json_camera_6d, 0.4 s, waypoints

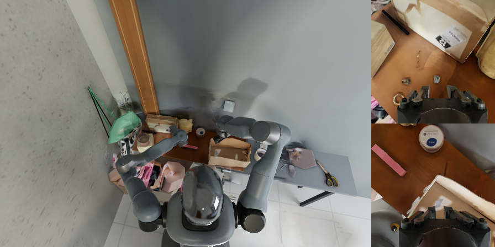R 219 137 1376, -2 47 88, 88 -41 25, 16. L -91 136 1501, -19 19 96, 87 -42 25, 35. Camera 1373, -2 -55 -83
{"right": {"position": [0.219, 0.137, 1.376], "rotation": [-0.481, -0.778, 0.403, 0.876, -0.415, 0.246], "gripper": 0.016}, "left": {"position": [-0.091, 0.136, 1.501], "rotation": [-0.451, -0.889, 0.086, 0.872, -0.418, 0.254], "gripper": 0.035}}

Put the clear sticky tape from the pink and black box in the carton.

{"right": {"position": [0.251, 0.189, 1.437], "rotation": [-0.479, -0.771, 0.418, 0.877, -0.410, 0.250], "gripper": 0.009}, "left": {"position": [-0.091, 0.135, 1.501], "rotation": [-0.450, -0.889, 0.085, 0.872, -0.418, 0.253], "gripper": 0.035}}
